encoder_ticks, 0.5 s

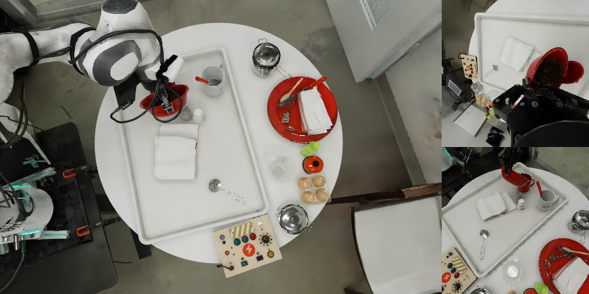R joints 18 14 0 -118 -22 124 29, 551 117 215, 1 -32 -95, -6 95 -32, 7. Camera 595 -213 1032, 7 20 -98, 94 -35 0
2253,2202,2051,708,1802,3461,2373,7

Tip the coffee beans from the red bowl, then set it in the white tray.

2258,2212,2051,734,1788,3439,2374,0
